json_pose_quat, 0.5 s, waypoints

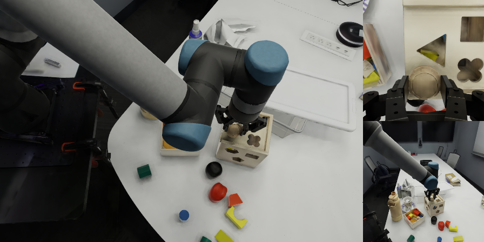R 616 -101 182, 0 0 -100, 93 -36 0, 36. Camera 446 -373 791, 3 45 -89, 100 -7 0
{"arm": {"position": [0.616, -0.101, 0.182], "rotation": [0.001, 0.824, 0.567, 0.000], "gripper": 0.036}}

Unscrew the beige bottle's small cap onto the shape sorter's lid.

{"arm": {"position": [0.616, -0.104, 0.155], "rotation": [0.000, 0.823, 0.568, 0.000], "gripper": 0.000}}
